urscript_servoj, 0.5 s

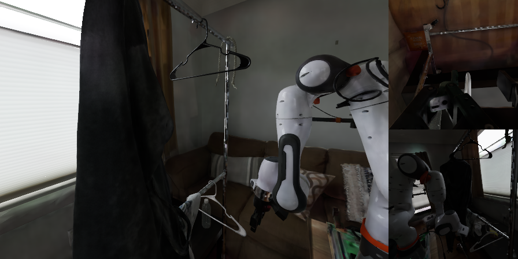R joints -12 22 -2 -163 -9 195 1, 366 -75 288, 17 -2 -99, 11 99 0, 55. Camera 216 601 854, 58 -79 -17, -81 -59 -1
servoj([-0.2117, 0.3785, -0.0385, -2.8494, -0.1537, 3.4049, 0.0100])
rq_move(97)

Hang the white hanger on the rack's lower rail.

halt
